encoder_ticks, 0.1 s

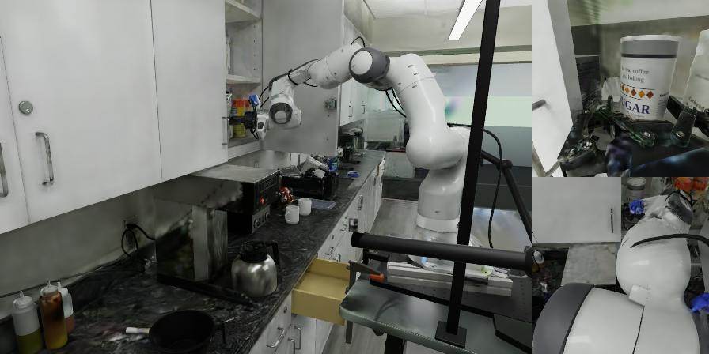R joints -26 33 18 -87 113 139 46, 866 -61 615, 88 47 -2, 47 -88 1, 88. Camera -89 1089 699, 52 -83 -22, -85 -53 0
1752,2426,2258,1063,3330,3626,2567,88

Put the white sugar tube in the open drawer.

1767,2472,2256,1121,3322,3636,2579,88
